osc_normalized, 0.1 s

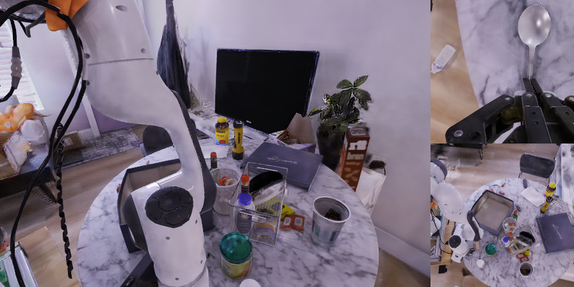R 269 -227 15, 0 0 -100, 96 29 0, 4. Camera 140 -434 571, 67 59 -45, 65 -76 -4

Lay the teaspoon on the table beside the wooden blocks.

[0.005, -0.004, -0.003, 0.000, 0.000, 0.000, 1.00]
